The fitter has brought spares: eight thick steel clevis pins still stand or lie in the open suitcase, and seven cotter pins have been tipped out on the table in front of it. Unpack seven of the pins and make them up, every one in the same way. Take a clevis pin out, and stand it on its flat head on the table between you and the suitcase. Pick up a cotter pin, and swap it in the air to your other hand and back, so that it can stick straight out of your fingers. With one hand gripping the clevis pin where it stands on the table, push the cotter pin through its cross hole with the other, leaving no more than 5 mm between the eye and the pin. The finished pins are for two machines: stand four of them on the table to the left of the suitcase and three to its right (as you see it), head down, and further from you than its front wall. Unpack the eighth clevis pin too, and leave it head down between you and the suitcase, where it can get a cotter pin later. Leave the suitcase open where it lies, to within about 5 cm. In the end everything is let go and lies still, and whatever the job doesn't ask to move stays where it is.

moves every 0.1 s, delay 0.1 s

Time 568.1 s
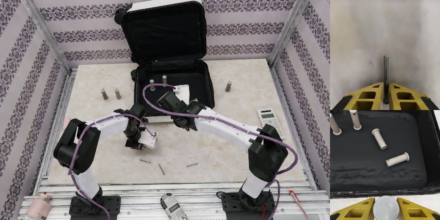C557 R509700382507568573600490500019 L461744358519598495477499403003

R475473471511492512490 L494457501522505502498
R476473471511492512490 L491458501525506503498
R478478474511493513490 L490463504526505504498
R479481477510494513490 L491466507527505504498
R481490484510495514490 L493469510526504503498
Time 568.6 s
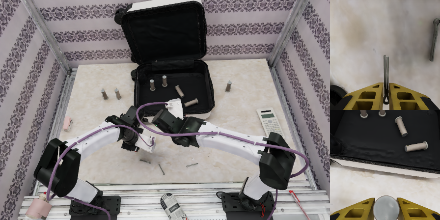C557 R501701367494568573598490517019 L460732355518597516469521407003

R482497489510494514490 L494470512524503503498
R483504493510494515490 L496477513518501502498
R481506496510492515490 L497483513513500501498
R476506497510491516490 L498487512509499500498
R472505497510489518490 L499488510508499500498
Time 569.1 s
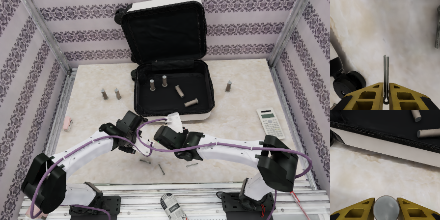C557 R501714360488568573596489526019 L459726355516594531464535414003

R469505497509488518490 L499488510508499499498
R469507497508488518490 L500488510508499499498
R469507498508489516490 L500489508506499499498
R471509498507490515490 L500492505504499499498
R473500500506493514490 L500496503
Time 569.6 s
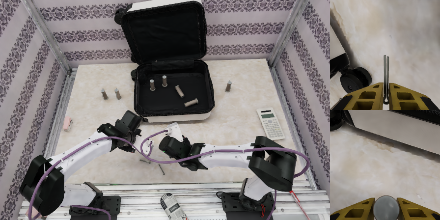C557 R498726357477566571592492537019 L458724357516592535464539415003

R476497501506495514490 L501497502
R477494502506496514490 L501498501
R479492502505496513490
R482495500504496511490
R483495500504497511490
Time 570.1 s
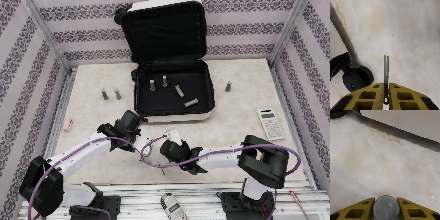C557 R497733356473566570591493542019 L458724357516592537464540416003

R483493501505498511490
R484493501504498510490
R485493501504498510490
R486493501504498509490
R487496500503498509490
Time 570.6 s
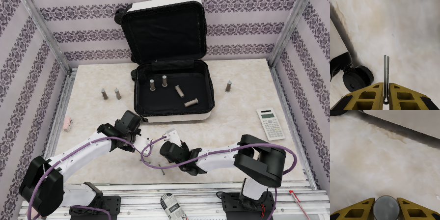C557 R496734356472566570590493542019 L458724357516592537464540416003

R489498499503498508490
R490501498502498507490
R492504498502498506490
R492503497501498505490
R494503496501498505490
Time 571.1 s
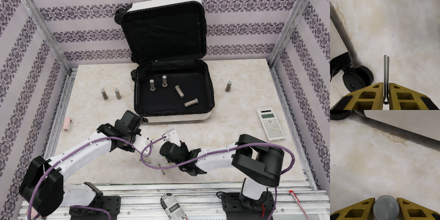C557 R495734357470564571591495542019 L458724357516592537464540416003

R494503496500497504490
R495503496500497504490
R495503496500498504490
R495503496500498504490
R495503496500498503490
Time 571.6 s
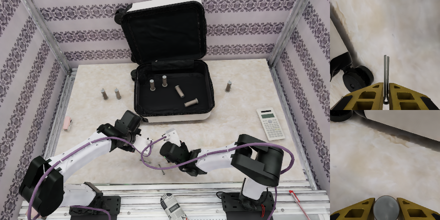C557 R494734357470563572591496542019 L458724357516592537464540416003

R495503496500498502490
R496503496
R498503496
R499503497
R500503497
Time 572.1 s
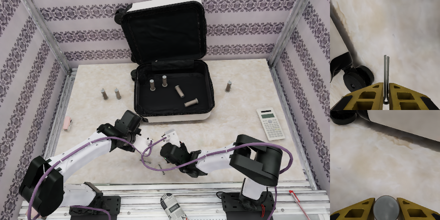C557 R493734356467561572590498543019 L458723358517591537464540416003

R500503498
R501503498
R501503498
R501503498
R501502499499499499532
R500501499499499499532
R501500500499500499525
R502495504
R503487506502502500500
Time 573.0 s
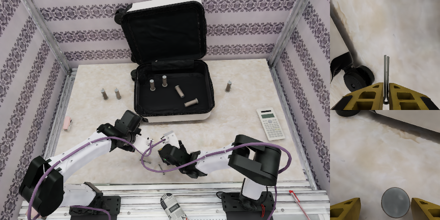C557 R492737354465564569589499546050 L459723358517591537464540416003

R503480506502503501500
R502469507503502501500
R500456508504502503500
R498446510505499506494 L504498500504500499498
R497443511506496508494 L508495500508500497498
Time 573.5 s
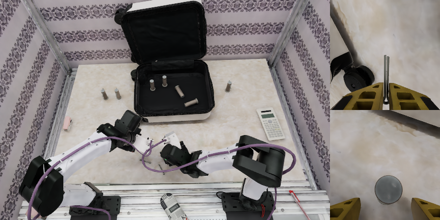C557 R495735353467567567588496547049 L459723358517591537464541416003

R501449511507492508500 L515491500514499494498
R504455511508488508500 L517492500518497492498
R509463511508485508500 L518495500520496492498
R510467509508482508500 L519493503521494491498
R506464508509480511500 L520490506523493489498
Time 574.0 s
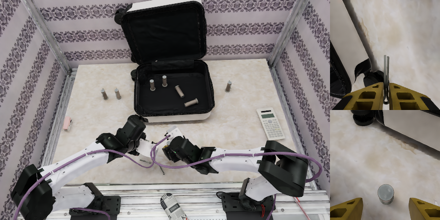C557 R496725353454564562580500560045 L466718355525581553465558427003

R502460508511478513500 L521487508525493488498
R500458506511477514500 L521485509526492487498
R500457505512476514500 L521482509527492486498
R500457504512476514500 L521480510527492485498
R501457503513476514500 L520479509527492485498
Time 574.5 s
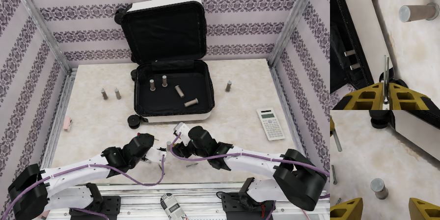C557 R501721354435558549563505578045 L476713355532560573473580446003

R501458502513475514500 L519480509527492486498
R502458500513475514500 L519483508526492487498
R503458499513474514500 L515485507524493489498
R503457498514474514500 L512483507522494489498
R500457499513475513500 L508483506519495490498
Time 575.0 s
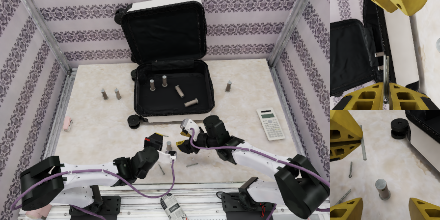C557 R504715354418548531539508592045 L486708355536532587485595471003

R497458500513477512500 L506484504517495490497
R491462503511482510500 L504489502514496492497
R489469504510486508500 L502493501512496494497
R489474505508491506500 L500495500510497495497
R490475507508495505500 L500496500510497496497
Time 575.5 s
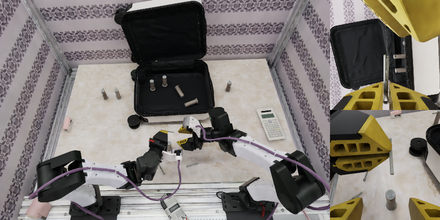C557 R502709353409539513516506598045 L491702356536513592495599488003

R491475509508498504500 L499498499509498496498
R490475510508499504500 L499500499508498497497
R490476511508500504500 L497502499506498498497
R490477513507501504500 L495504499504498499497
R490476514508502504500 L494505499
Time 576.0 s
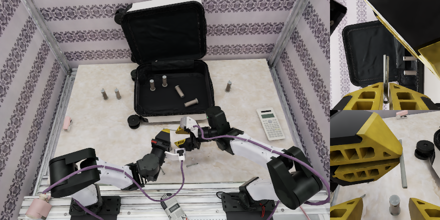C557 R500710351408539509512506599045 L493700357535503594500600497003

R490474516509502505500 L494507499
R492473517509503505500 L494509499
R495473518509504505500 L495510498
R496474518508504504500 L495510499
R496474518508504504500 L497506499
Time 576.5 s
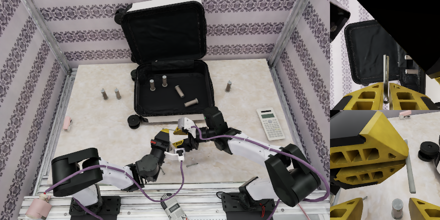C557 R498710351408538507510506599045 L492700356534502594500600498003

R496474517508504504500 L499502500
R497476516508504504500
R498480514507504503500
R500485509505503503500
R501490506503502502500
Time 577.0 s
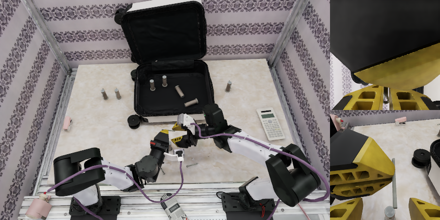C557 R496706354407536510512502599045 L491701356534501594500600499003

R501493503502501501500
R501494502
R501495501
R501498500
hold
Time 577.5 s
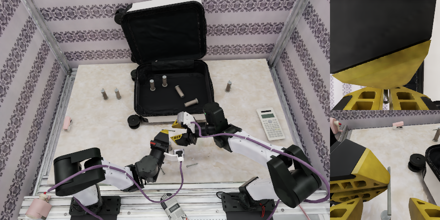C557 R496703355407534512513500599045 L491701356534501594500600499003

R501502499
R501502499
R501502499
R501502499
R501502499
R501502499
R501502499
R501502499
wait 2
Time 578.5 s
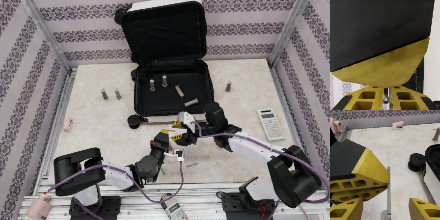C557 R496703355407534512513500599045 L491701356534501594500600499003

hold
hold
R500499500501501500477
R499498501501501500477
R499497502500502500488
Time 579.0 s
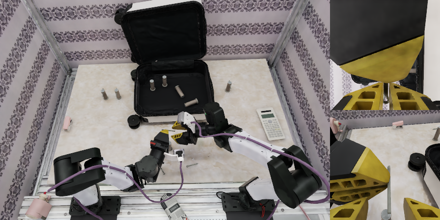C557 R497703355407534512513500599029 L491701356534501594500600499003

R499497503
R499498503
R499498503
R499498503
R499498502
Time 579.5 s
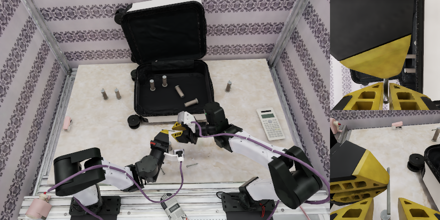C557 R497703355407534513513500599023 L491701356534501594499600499003

R499498502
R499498502
R499498502
hold
hold
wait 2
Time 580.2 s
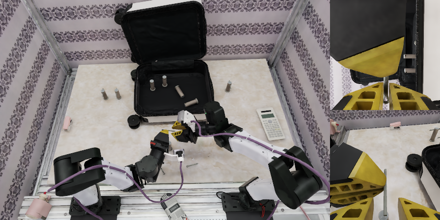C557 R497702356407535514515500599023 L491701356534502594499600499003

hold
R500500500500500500477
R500500500500500500477
R500500500500500500493
hold
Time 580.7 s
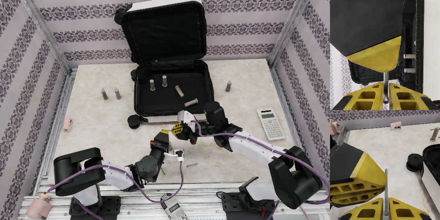C557 R497702356407535514515500599003 L491701356533502594499600499003

hold
hold
L500500500500500500528
L500500500500500500528
L500500500500500500519
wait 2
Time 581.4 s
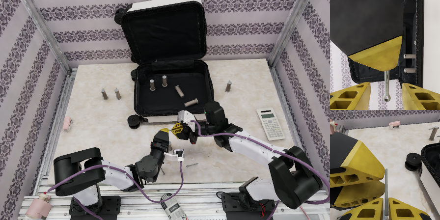C557 R497702356408535515516500599003 L491701356534502594499600499030

hold
L496500496499501499500
L492500493
L488500491495503498500
L486494489491505494500
L486490492486507490500
L488495493481510490500
L490506495476512492500
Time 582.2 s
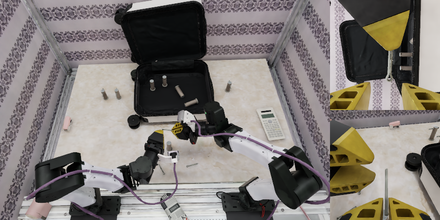C557 R497702356408535515516500599003 L486699354537507593504599491030

L490514496473513495500
L493515495472515494500
L496510493472516493500
L500502493472516490515
L503496493473517489515
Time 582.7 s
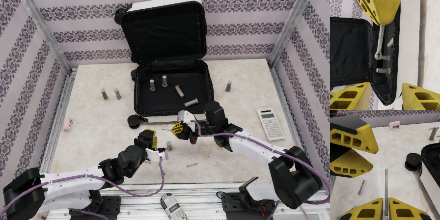C557 R497702356408535515516500599003 L480703354549530582508592461034

L507494493473517488507
L509492493473518487500
L511489492474518486500
L512487492474518486500
L513488492474518486500
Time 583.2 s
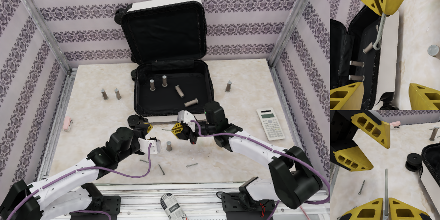C557 R497702356407535514515500599003 L478705356562548562511573433044

L512490492474519487500
L511488492474518486500
L511486491475518486500
L510484491475518485500
L509484491475518485500
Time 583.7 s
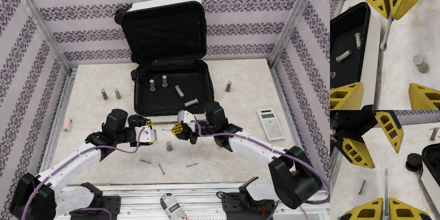C557 R497702356407535514515500599003 L479705358575555535507547412044

L508484491475518486500
L508484491476518486500
L506483490476518486500
L505484490477518486500
L506484489480516487500
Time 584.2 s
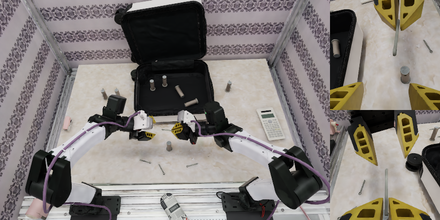C557 R497702356407535514515500599003 L480705360585552506498516401044

L507484488482514487500
L510483486487511489500
L511483488491508491500
L512483490495505493500
L513484492497504494500
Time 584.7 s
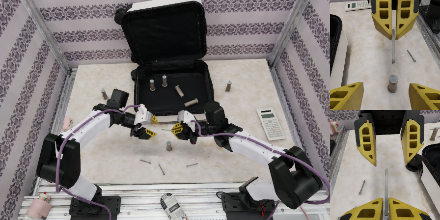C557 R497702356407535514515500599003 L482705359589545490488500401044

L511485493497504494500
L511485495498503494500
L511485497499502494500
L513486497499503494500
L513487496500503495500
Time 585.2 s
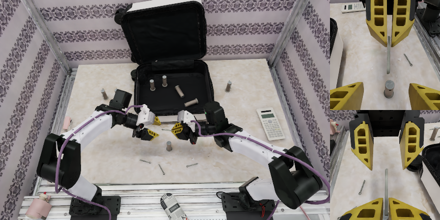C557 R497702356407535514515500599003 L485704358589544487487498401044

L510488497499502495500
L507489498499502495500
L504490498499502496500
L503490497500502496500
L503490497499502496500
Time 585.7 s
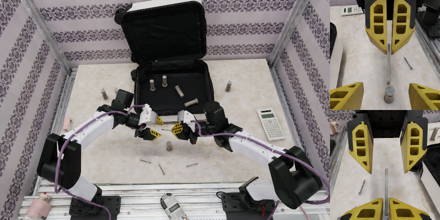C557 R497702356407535514515500599003 L487703358589543487486498401044

L503490497499502496500
L503491497500502496500
L503491498500502497500
L502493499
L502494499
L501496500
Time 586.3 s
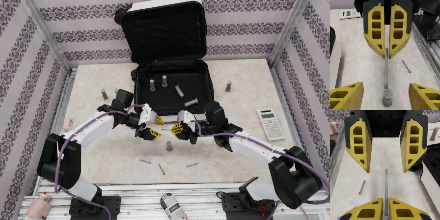C557 R497702356407535514515500599003 L487702357590541485485497401044

L501497500
L500498500
hold
hold
hold
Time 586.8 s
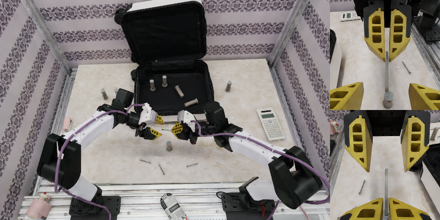C557 R497702356407535514515500599003 L488701357590540485484498401044

L499500499500500500460
L499500500500500500460
L499500500500500500478
hold
hold
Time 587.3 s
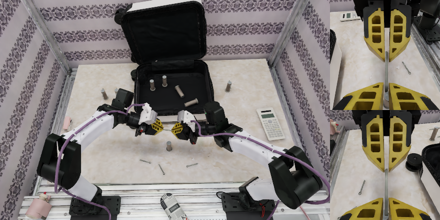C557 R497702356407535514515500599003 L488701357590540485484498401003

hold
R500500500501500500528
R500500500501500500528
R500500500500500500519
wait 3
R506504499500499499500
R512507499500497498500
R516516498500495497522 L494502500501497499498
